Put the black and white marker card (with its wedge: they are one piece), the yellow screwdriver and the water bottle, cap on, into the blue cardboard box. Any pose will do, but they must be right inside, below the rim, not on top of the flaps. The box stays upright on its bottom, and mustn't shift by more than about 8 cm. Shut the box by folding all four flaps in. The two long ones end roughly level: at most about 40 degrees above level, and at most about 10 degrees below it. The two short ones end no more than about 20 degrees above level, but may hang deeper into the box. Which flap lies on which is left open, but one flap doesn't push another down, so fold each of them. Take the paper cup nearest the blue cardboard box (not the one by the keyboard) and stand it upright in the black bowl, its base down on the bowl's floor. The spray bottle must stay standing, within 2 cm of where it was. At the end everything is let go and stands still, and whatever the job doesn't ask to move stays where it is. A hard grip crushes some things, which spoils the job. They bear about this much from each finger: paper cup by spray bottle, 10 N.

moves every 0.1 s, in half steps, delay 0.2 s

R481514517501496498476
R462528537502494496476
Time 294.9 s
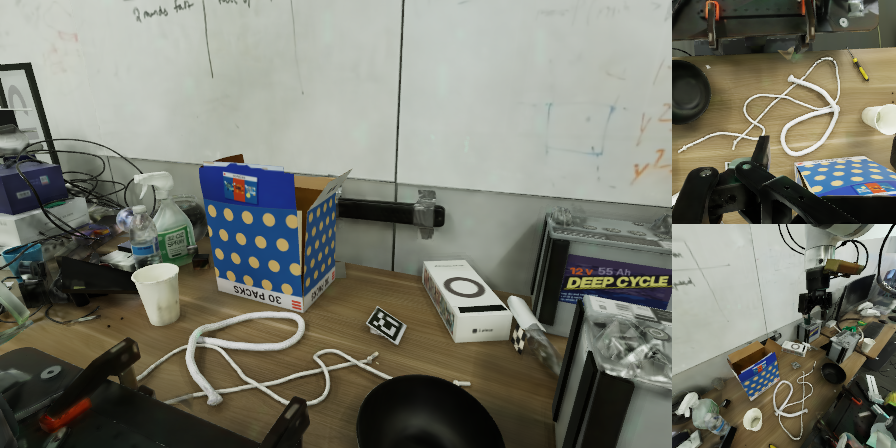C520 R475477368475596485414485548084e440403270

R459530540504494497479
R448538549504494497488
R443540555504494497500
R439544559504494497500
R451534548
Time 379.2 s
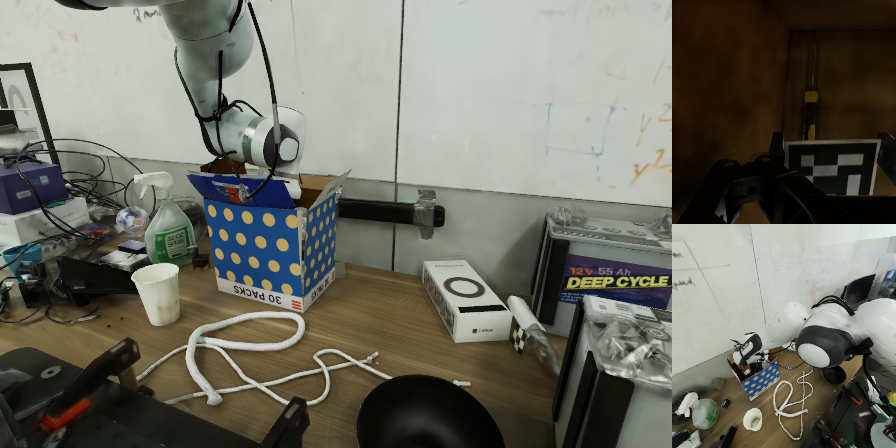C520 R454597445473595487536523591066e452465357

R499522515505498503490
R499520515505498503490
R500518513505498503490
R500514513505498503514
R500512513507498503508
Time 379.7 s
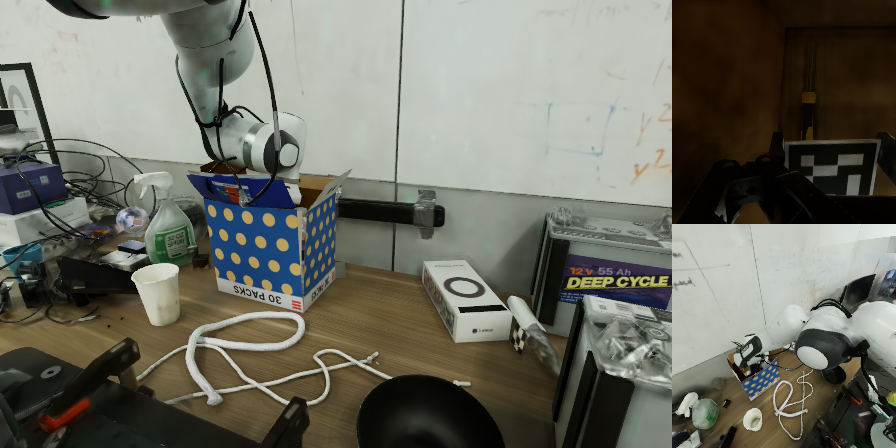C520 R454600445474596487536522590066e452467358

R500510513507498503508
R500510513505500503500
R500510513505500503500
R501508512
R503508508
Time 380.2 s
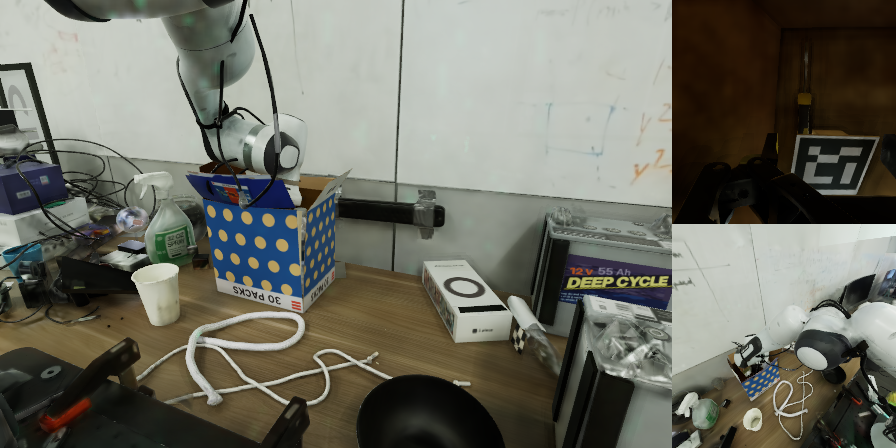C520 R454600445473595488536522591073e452468358

R502504505
hold
hold
hold
hold
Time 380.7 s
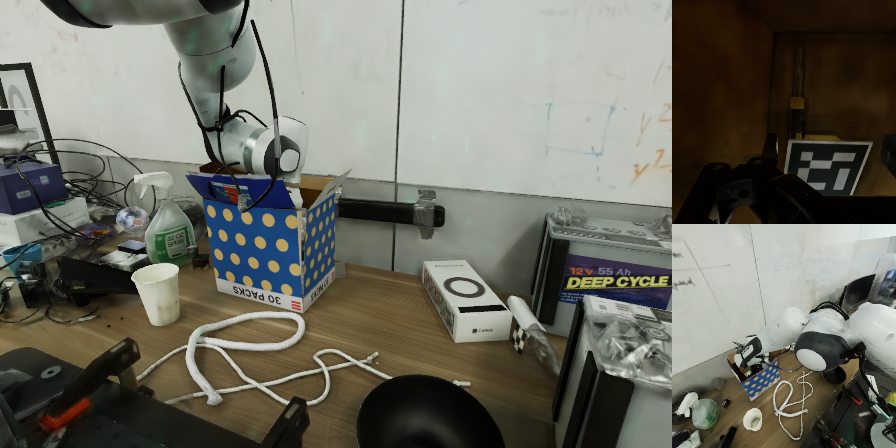C520 R454601447472595490536520591073e452469358

hold
hold
hold
hold
hold
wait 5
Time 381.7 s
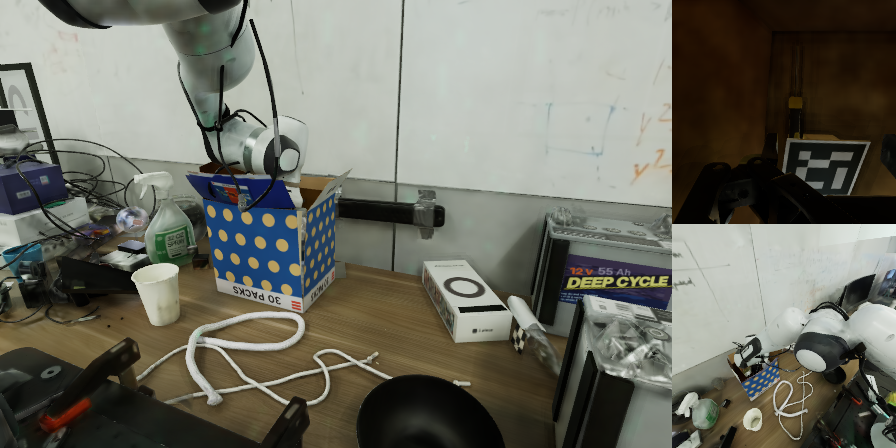C520 R454601447473596490536520591073e452468358

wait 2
R501472494
R500444491
R499412488
R497388483
R496372480
R496366476
R497364474
R497364474
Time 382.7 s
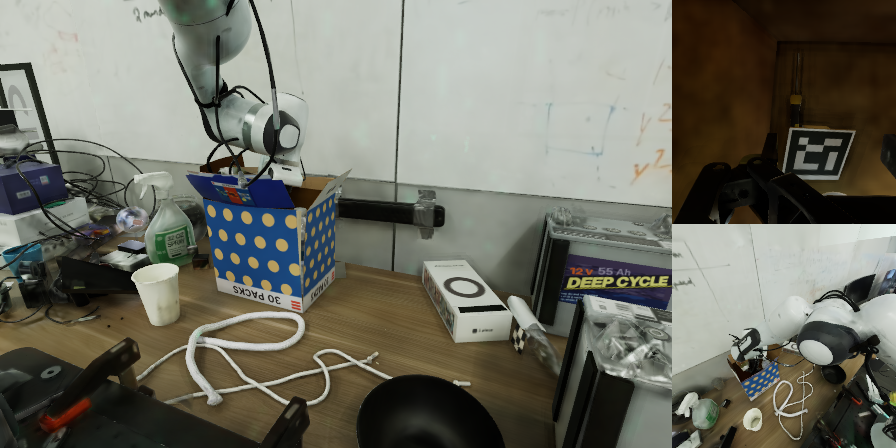C520 R454587449472596491535519592073e451460356

R499358475
R499352473
R504346473
R507342470496500494500
R541356464498492490460
